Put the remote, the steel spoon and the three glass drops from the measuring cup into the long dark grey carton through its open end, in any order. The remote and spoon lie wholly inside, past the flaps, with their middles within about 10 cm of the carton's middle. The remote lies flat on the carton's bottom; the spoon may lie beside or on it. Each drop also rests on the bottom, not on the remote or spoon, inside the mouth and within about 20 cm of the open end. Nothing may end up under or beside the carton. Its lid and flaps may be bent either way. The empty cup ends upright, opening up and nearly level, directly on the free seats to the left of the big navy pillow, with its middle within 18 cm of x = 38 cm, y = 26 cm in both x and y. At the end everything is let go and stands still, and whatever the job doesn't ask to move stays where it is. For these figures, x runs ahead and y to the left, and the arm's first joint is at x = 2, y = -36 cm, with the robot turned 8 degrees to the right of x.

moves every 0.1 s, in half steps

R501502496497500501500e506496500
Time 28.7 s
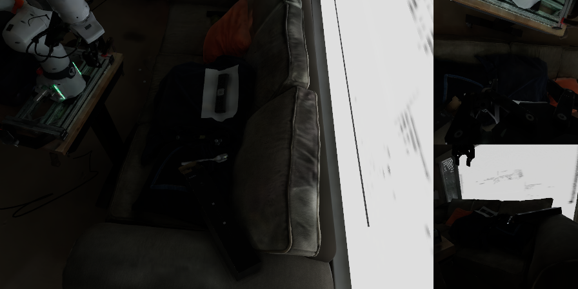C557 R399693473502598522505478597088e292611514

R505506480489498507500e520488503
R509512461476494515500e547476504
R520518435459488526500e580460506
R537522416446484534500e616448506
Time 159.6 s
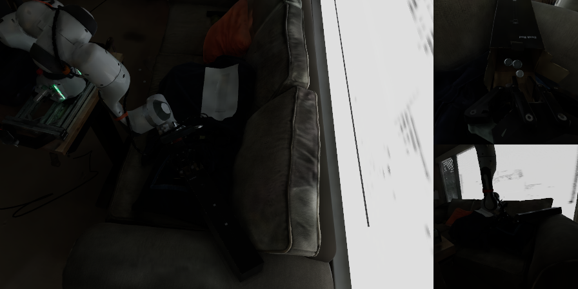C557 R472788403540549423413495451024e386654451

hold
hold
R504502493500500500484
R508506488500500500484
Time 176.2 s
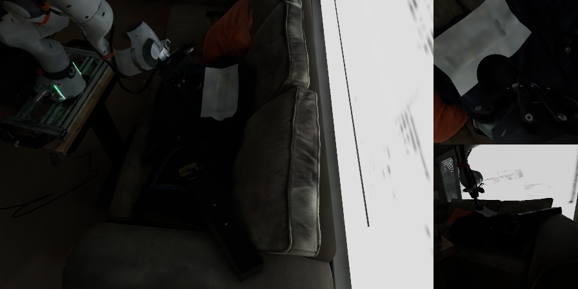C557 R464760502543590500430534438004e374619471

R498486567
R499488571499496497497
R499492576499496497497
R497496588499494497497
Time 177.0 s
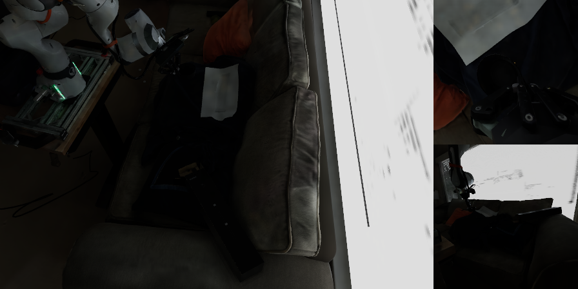C557 R457763522541591500432531433004e377618478

R506502580
R507504585504494499497
R507506589504494499497
R504510601504494501497
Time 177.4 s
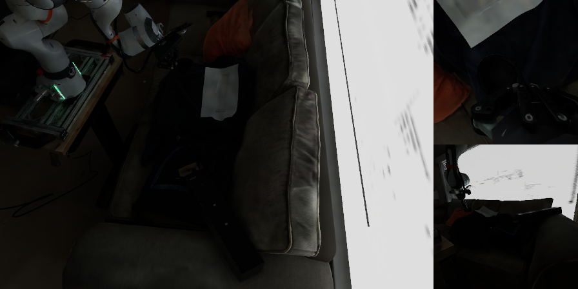C557 R454764533540592500434529431004e380619481

R509508585504496499497
R507508591504496499497
R507508596506496500497
R506510606506494500497
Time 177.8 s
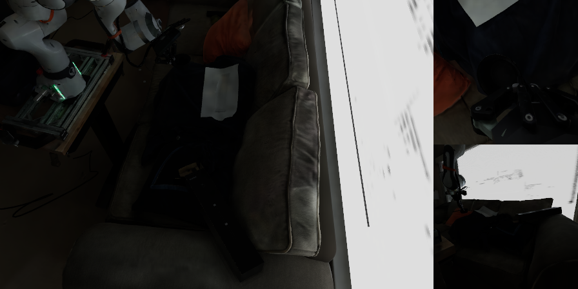C557 R450767543538592501435528429004e384621484

R511506591506496500497
R514506596506496500497
R514508600506496500497
R510510611506494500497
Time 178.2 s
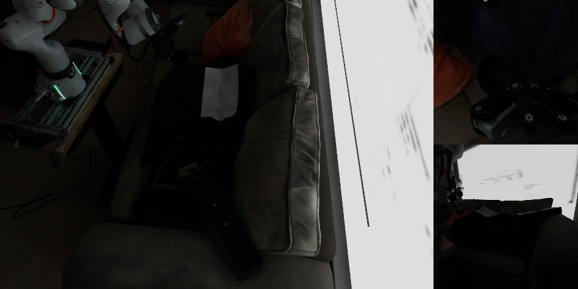C557 R447769554537593501436526427004e388623487

R514508596506496500497
R512508599506496500497
R511510603506496500497
R510514613506496500497
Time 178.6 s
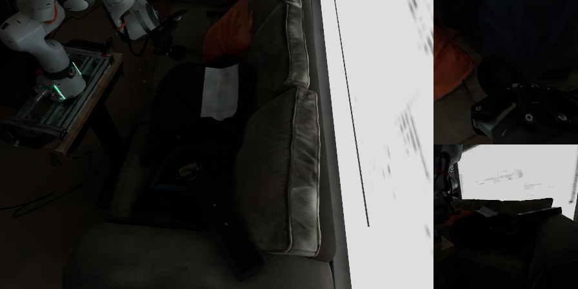C557 R444771564536593502438525425004e392627491

R513510598508496501497
R510514601508496501497
R507520602508496503497
R502526611508496503497
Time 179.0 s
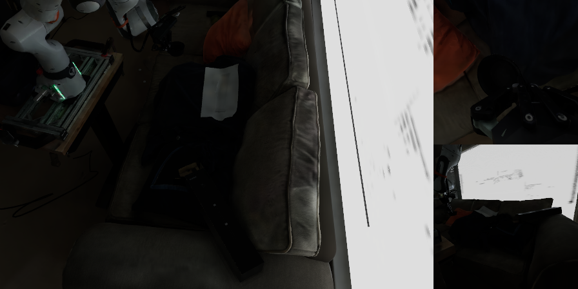C557 R441774575534594503440525424004e397631495

R507522596506498502497
R505528597506498502497
R504536599508500503497
R500544604508498503497
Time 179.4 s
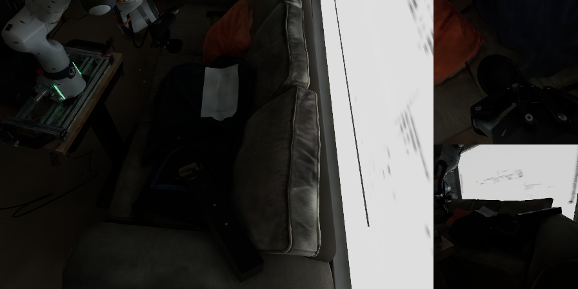C557 R438778585533594504442524422004e402637500

R504538586508500503497
R502546585506500500497
R502554585506500500497
R500562593506498500497
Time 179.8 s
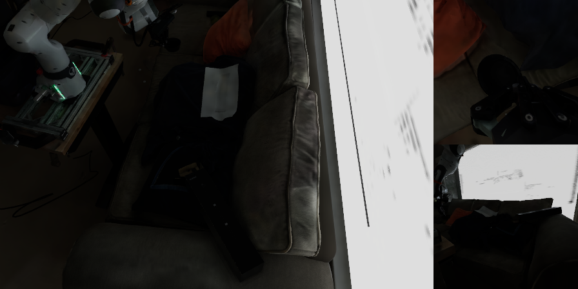C557 R434784594532595504442523422004e406644506

R504552580506498500497
R504558580506498500497
R502564579507498498497
R501570583507500498497
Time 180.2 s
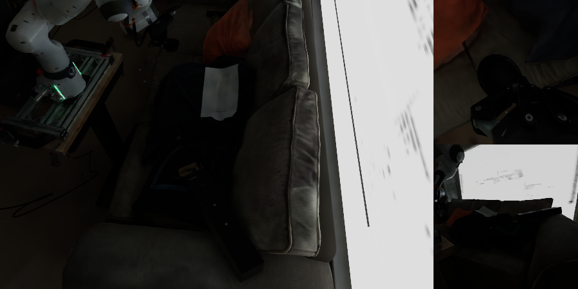C557 R431792602531595505443522421004e409651512

R503560573507500498497
R503556571
R506550563
R508546558504500499497
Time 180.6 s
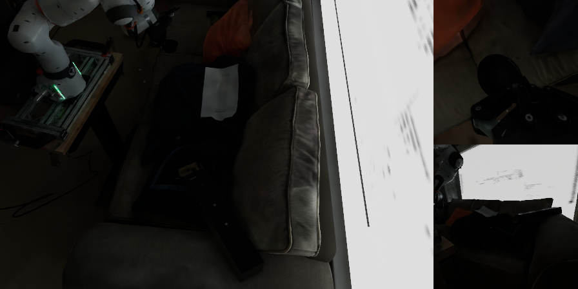C557 R428799608530595505444522421004e411659518

R509540554
R511536548
R512532544
R512528540
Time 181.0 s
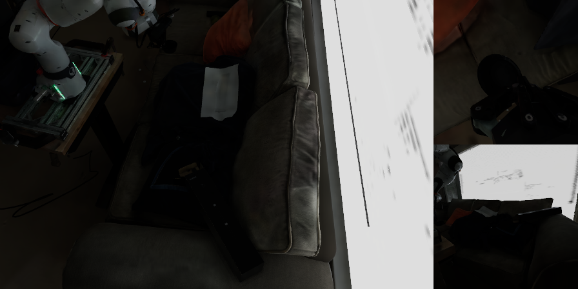C557 R427802612530595505443522421004e412663521

R512526538
R510526537
R511526536
R512522534
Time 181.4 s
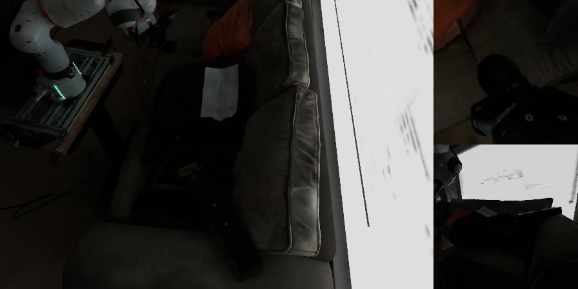C557 R426804614529595505444522420004e412665522

R513518530
R516516527505500498497
R517512525505500498497
R518512523505500498497
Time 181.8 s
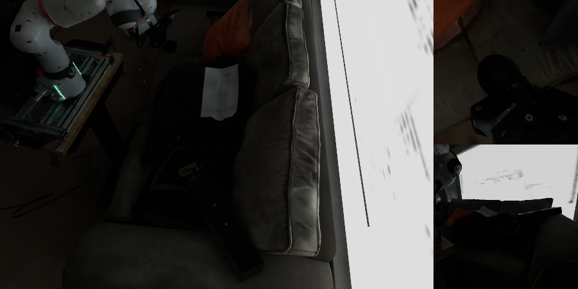C557 R427805615530595506444522420004e412667523

R512512521
R506510515
R501506509
R501502504
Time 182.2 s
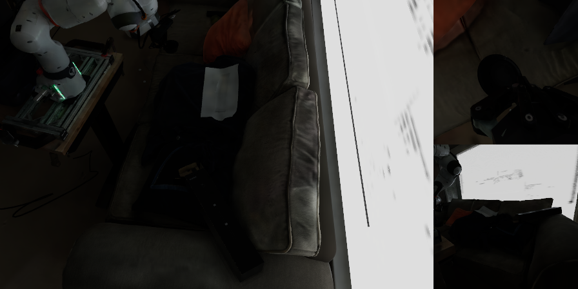C557 R428807617530595507444524421004e412669524

hold
R500496500
R498496499
R499496497
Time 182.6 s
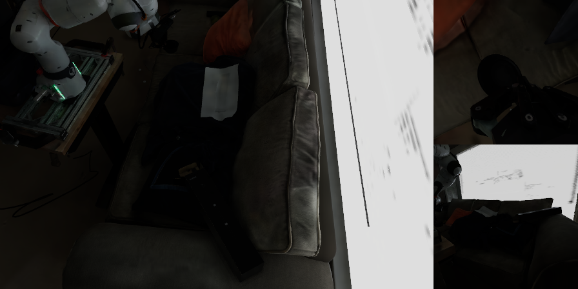C557 R428807618530595507444524421004e412669524

R499496497
R499496496
R499496496
R499496496
R499496496
R502526494503492499497
R503556491504484499497
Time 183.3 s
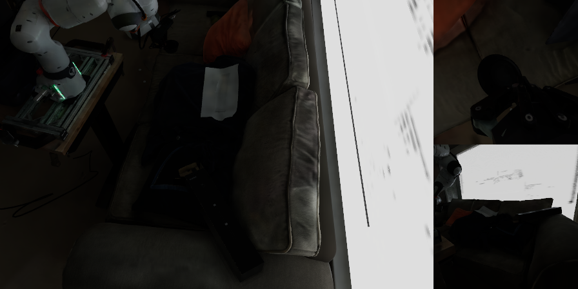C557 R429808617531595509446525420004e412670524

R501554492502486501497
R499568496504486501497
R500568506504486501497
R501570511506484502497
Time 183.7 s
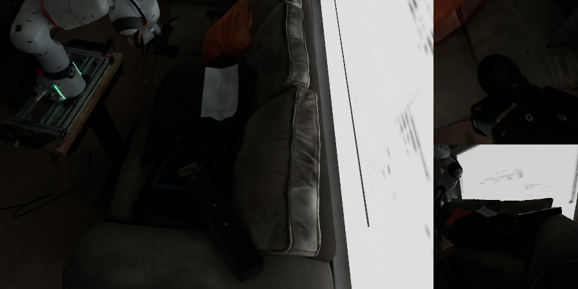C557 R429816614531594513451527417004e413674523

R500558513503488503497
R499552515501490503497
R499546515501492503497
R499544515500494500497
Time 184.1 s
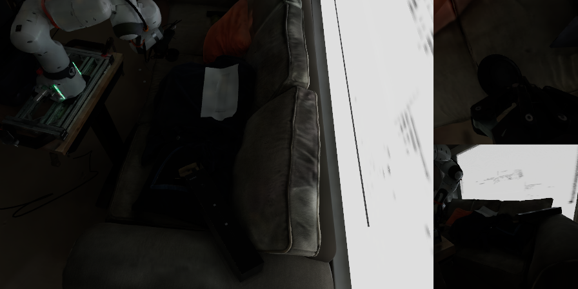C557 R429821614529594515454528416004e413679523

R499538515e495532520
R499536515
R499532515
R500532513
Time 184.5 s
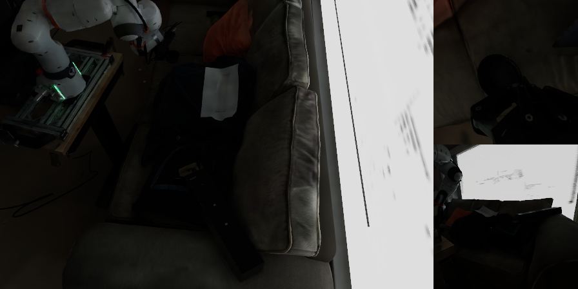C557 R429825615530594515455528415004e413681525

R498534512
R497532509
R497528509e494520517
R497522509e494516517
